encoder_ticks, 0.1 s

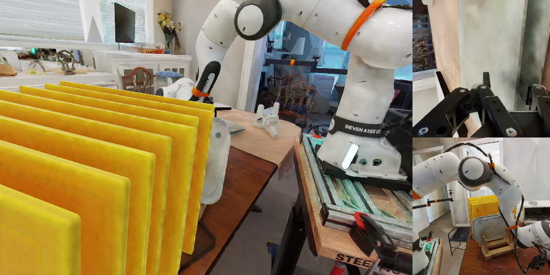R joints -3 65 -14 -81 -50 116 50, 556 -335 49, -37 -78 -51, 22 46 -86, 38. Camera 258 657 420, 25 -88 -41, -95 -30 7
2018,2792,1892,1128,1481,3363,2620,38

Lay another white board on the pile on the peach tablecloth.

2004,2702,1923,1056,1511,3401,2588,38
